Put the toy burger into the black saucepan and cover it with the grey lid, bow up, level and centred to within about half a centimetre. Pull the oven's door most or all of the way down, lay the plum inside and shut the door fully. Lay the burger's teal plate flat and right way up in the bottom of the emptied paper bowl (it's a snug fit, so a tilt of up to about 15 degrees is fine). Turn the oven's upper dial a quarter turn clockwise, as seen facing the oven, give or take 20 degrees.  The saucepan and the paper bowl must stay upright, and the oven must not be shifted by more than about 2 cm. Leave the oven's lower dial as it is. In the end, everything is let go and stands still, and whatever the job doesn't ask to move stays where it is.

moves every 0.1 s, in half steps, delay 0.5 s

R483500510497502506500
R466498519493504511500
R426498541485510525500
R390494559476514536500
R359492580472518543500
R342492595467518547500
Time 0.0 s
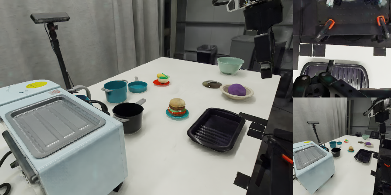C528 R579545359526595482445499417088e654446303

R331494602467520549500
R325494605467520551500
R322496607467518551500
R324496609469518551500
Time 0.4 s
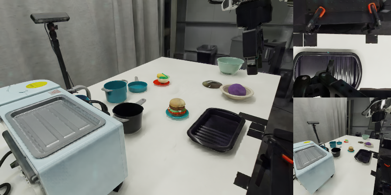C528 R570545363512596475442487420088e650444307

R337496606471516547500
R347498601476514544500
R382498579481510532500
R412494557485504525500
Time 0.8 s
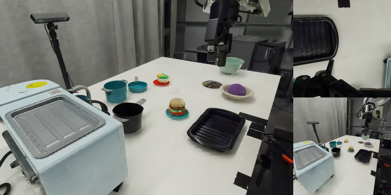C528 R547544375483590459440458432088e636442320

R448490535490500515500
R472484521493498509500
R489480513495498506500
R493480509495498506500
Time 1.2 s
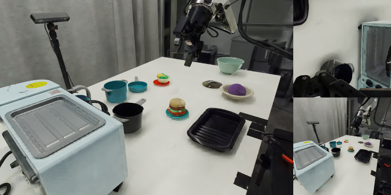C528 R524544389457576451447435445088e620445333

R497482508495498506500
R497484506495498506500
R497488508
R497494506
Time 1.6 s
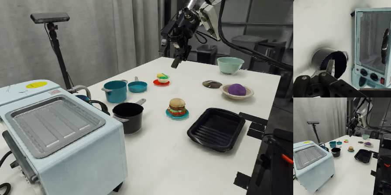C528 R516545393452571449450430449088e612448338

hold
hold
hold
hold
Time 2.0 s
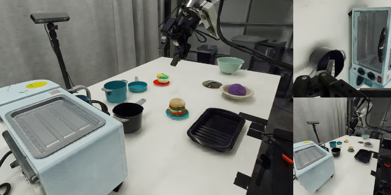C528 R516543394451570448452428449088e612448339

hold
hold
hold
R489512487500500500460
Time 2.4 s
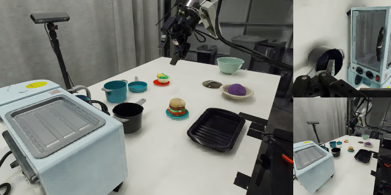C528 R516543395450569447453428450088e612448339

R480526478500500500460
R456558455500500498460
R438588437502500498460
R420618420504500498460
R412634411504500498460
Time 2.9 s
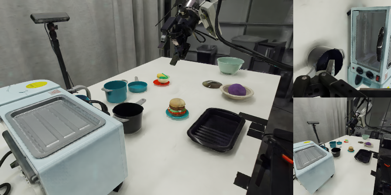C528 R516543395450569447453428450086e611449339

R411640409504500496460
R412640413506502497466
R412636415506502499476
R412634417506502499486
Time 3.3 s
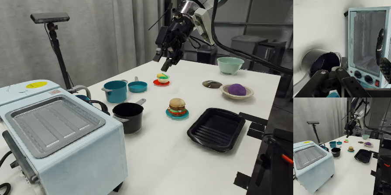C528 R511547390451568445454426451054e609449340

R411630421506500499500
R409628427508500499500
R418612439508500499500
R427598448508502499500
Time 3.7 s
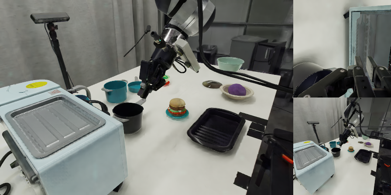C528 R494568373452567444454426451009e596455341

R443570466508502499500
R456548477508504499500
R467528489508504501500
R475514493506504501500
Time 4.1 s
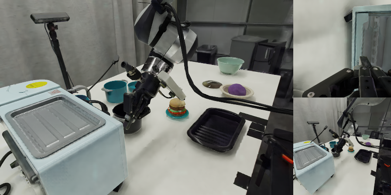C528 R482586358453567443455426450000e585463341

R479508494506504499500
R481508492508504499500
R483510492508504499500
R485510490506504499500
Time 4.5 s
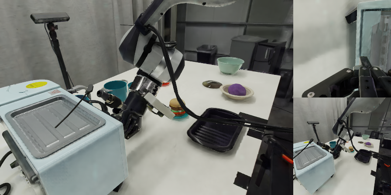C528 R474596350453568443455426450000e577470341

R485508488506504499500
R485508488504504498500
R485508488504504498500
R487508489504504498500
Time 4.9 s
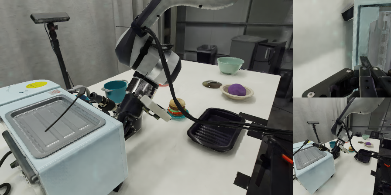C528 R471597349453567443455426449000e575471341

R487508489504504498500
R487508489504504498500
R487506487
R489502485
R491500485
R492500483
R492500483
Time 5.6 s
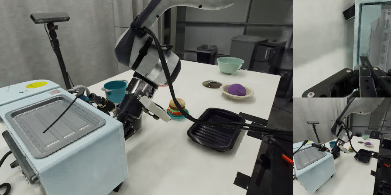C528 R471597349452568445455427449000e575472340

R492500483
R492500483
R488500479
R484500474
R483500472
R481500470
R483498468
R483498468
R483498468
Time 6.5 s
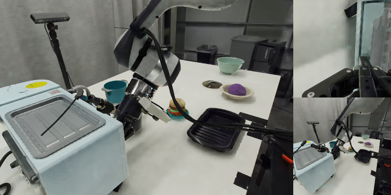C528 R470598350452569446454428448000e575472340

R483498468
R483498468
R483498468
R483498468
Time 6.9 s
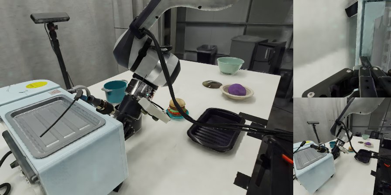C528 R470598350452570447454428448000e575472340

R483498468
R483498468
R483498468
R483498468
R483498468
R483498468
R496496480
R511496491
R525496492
R539494494
R559494476
R578492460
R592488447
R600482442
R586480446
R571480453
R546482462
R525486468
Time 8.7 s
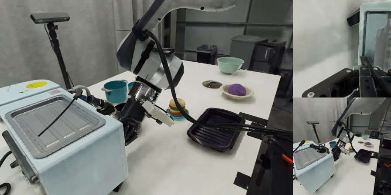C528 R473600347452569446453427449000e575471340

R515488471
R509488469
R504488464
R500488460
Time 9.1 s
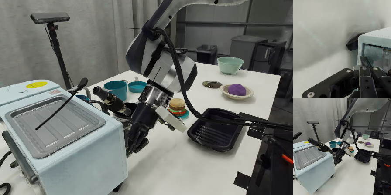C528 R482599339452568445453427450000e580466337

R496488457
R493486453
R491486451
R487486448
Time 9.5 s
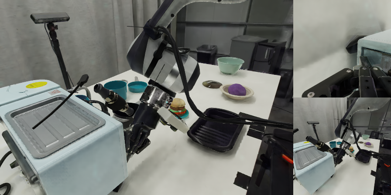C528 R483599339452569446453428449000e580465337

R487486448
R485486448
R487484452
R488484455
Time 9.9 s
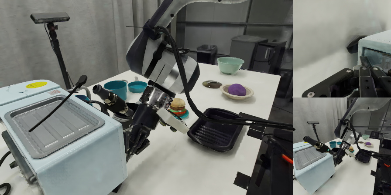C528 R482600338452570447453428449000e580465336

R490484457
R490484459
R490484459
R490484459
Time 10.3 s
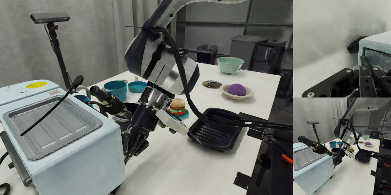C528 R482600337452570448453429448000e580465335

R490484459
R490484459
R490484459
R490484459
R490484459
R490484459
R490484459
R500500500500500500500
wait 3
R497498494
R495496487
R492494481
R488492475
R485490468
R482488462
R480486458
R481486454
R481484454
R482484456
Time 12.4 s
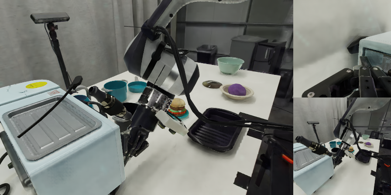C528 R481600336452570448453429448000e580465335

R484484458
R486484462
R486484462
R486484462
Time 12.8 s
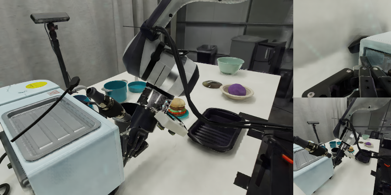C528 R481600336452571449452430447000e580465335

R486484462
R486484462
R486484462
R486484462
R486484462
R486484462
R486484462
R500500500500500500500
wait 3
R511488511500500500540
R522474522500500500540
R535448550504498496540
R547422571511494493536
R540408601526488479526
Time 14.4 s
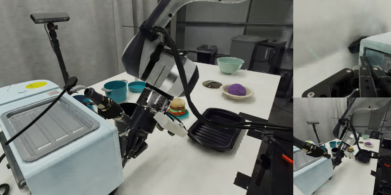C528 R480600335452571450452430447000e580465334

R532404622539484468517
R511410634553480457507
R504436599542484464500
R491446608551482457500
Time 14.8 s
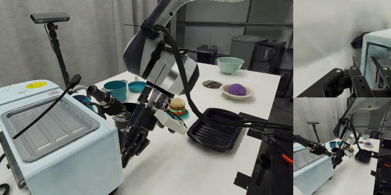C528 R481599339452573451452431446027e581464334

R490456618555480453500
R482456639562480448500
R482466623551486457500
R488480603540490464500
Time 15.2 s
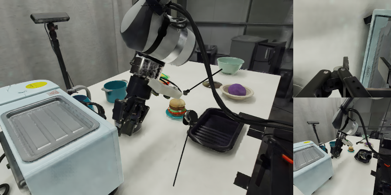C528 R482585356466587464449451430049e586459333

R501496574525496474500
R511502555516500481500
R518500542509502487500
R523496534507502489500
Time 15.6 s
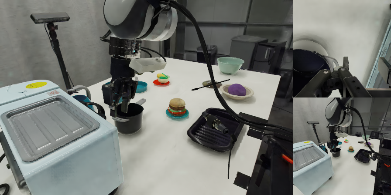C528 R478577370487598486451481415049e583461330

R525494529507502489500
R527492527507502491500
R522494522505500492500
R515496514
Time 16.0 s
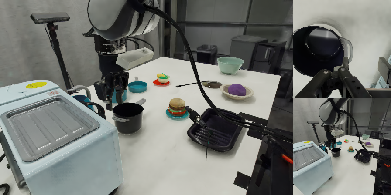C528 R474576377496600497453495412049e577466329

R508498505
hold
hold
hold
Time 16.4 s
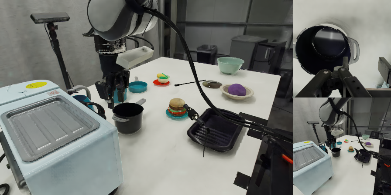C528 R475575380499600499452499412049e576467330

hold
hold
R496516498
R492530499
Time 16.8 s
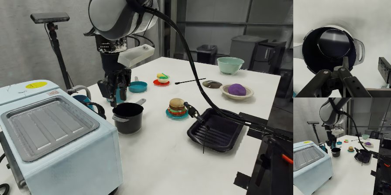C528 R477575382500600500452500412049e576467330

R488556501
R482576502500498502500
R478582504
R475580506499498506500
R477564506499498508500
R479550506499500508500
R481530506497500508500
R481516504497500510500
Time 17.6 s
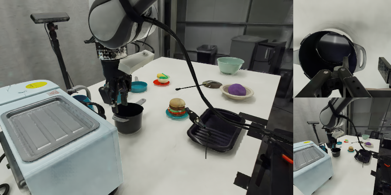C528 R477581381503600500453502412049e574469330

R480508504497500510460
R481506504497500510460
R482506502497500510460
R482508502497500510465
